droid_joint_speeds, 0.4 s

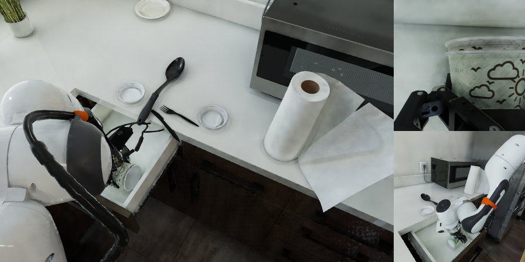R joints 33 37 10 -112 -35 127 -27, 431 306 -130, 3 -43 -90, -100 -9 1, 78. Camera 164 -146 794, 49 30 -82, 52 -85 0

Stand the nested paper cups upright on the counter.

[0.06, 0.02, -0.02, 0.06, -0.02, -0.14, 0.03, 0.11]
